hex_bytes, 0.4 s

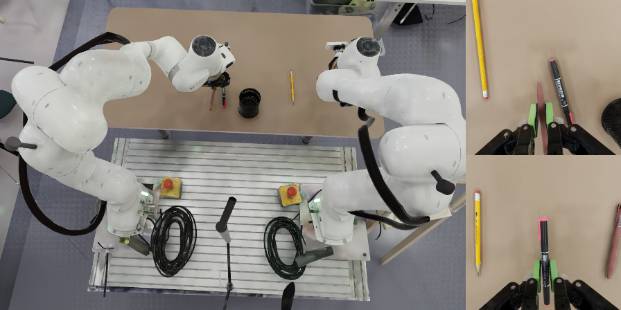R 378 1056 636, -3 98 21, 99 1 11, 10. L -72 1056 636, 3 98 20, 99 0 -14, 9. Camera 1116, 0 95 31, 100 0 0

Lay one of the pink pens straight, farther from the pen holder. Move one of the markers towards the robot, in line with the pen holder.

5457F38057B4804938FFF6A85F38468307F7737FFF
